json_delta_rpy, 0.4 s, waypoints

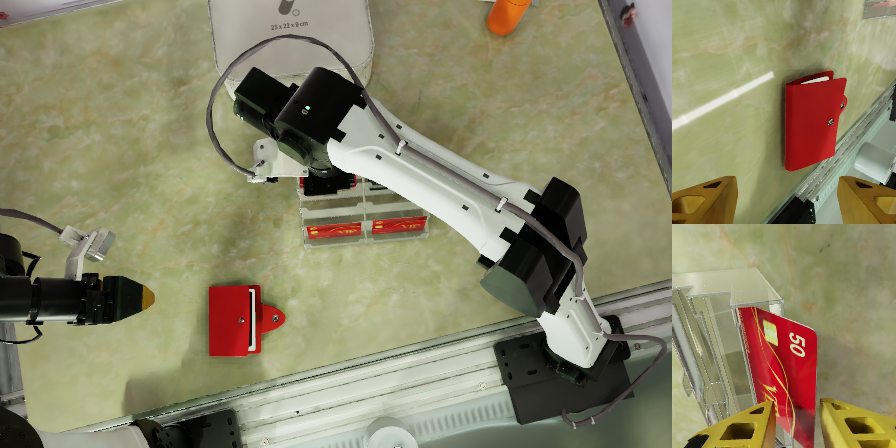R 341 -21 116, 8 -8 -99, 98 -16 9, 21. L 222 293 86, -15 -70 -70, -13 -68 72, 50. Camera 144 17 808, 16 -4 -99, -23 -97 0

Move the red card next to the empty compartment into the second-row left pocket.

{"right": {"position": {"x": 4.1, "y": 1.9, "z": -6.3}, "rotation": {"roll": 2.1, "pitch": -2.3, "yaw": 0.0}, "grip": 0.23}, "left": {"position": {"x": -0.1, "y": 0.2, "z": 0.0}, "rotation": {"roll": 0.1, "pitch": 0.1, "yaw": -0.1}, "grip": 0.54}}
